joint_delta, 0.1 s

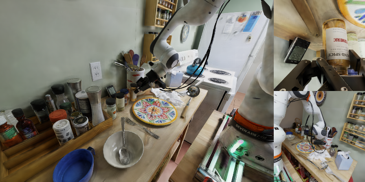R joints 5 12 -4 -137 92 134 -140, 538 128 91, 36 70 -61, -88 47 3, 47. Camera 88 566 408, 63 -63 -46, -69 -72 4

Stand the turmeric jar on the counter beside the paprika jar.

R503524505511536511461459
